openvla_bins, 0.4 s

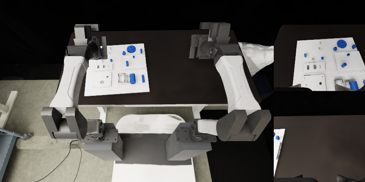R 297 -177 785, 0 -37 93, 100 -1 0, 73. L -194 -177 803, 2 -37 93, 100 0 -2, 73. Camera 848, -2 -47 -88

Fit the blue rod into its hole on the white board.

128 128 128 128 128 128 250 139 127 140 120 130 134 104
